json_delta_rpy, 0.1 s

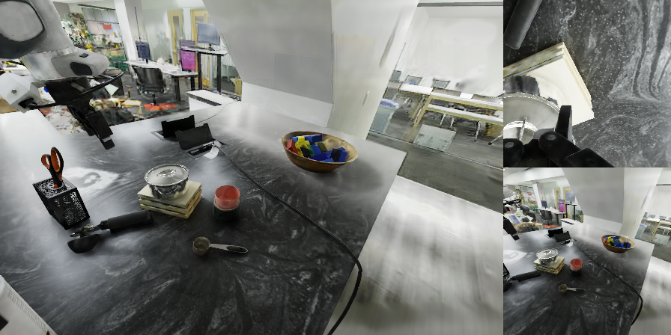R 542 276 220, 21 5 -98, 10 99 8, 85. Camera 308 -288 474, 76 39 -52, 51 -86 9

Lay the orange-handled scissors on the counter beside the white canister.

{"arm": {"position": {"x": -18.6, "y": 17.6, "z": -1.7}, "rotation": {"roll": -0.6, "pitch": -2.0, "yaw": 2.8}, "grip": 1.00}}
